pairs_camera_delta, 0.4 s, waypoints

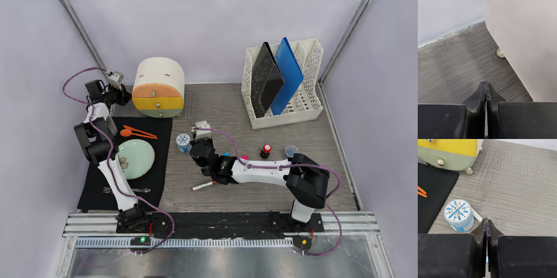R -38 -7 907, -24 -70 67, 96 -25 8, 0. L -389 -220 1135, 48 -52 71, 87 38 -31, 0. Camera 963, -3 -50 -87

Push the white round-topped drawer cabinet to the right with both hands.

R: rotation rx=+0.1 ry=-0.1 rz=+0.0 | L: position x=+64 y=+5 z=-16 rotation rx=+1.9 ry=-0.9 rz=+0.5
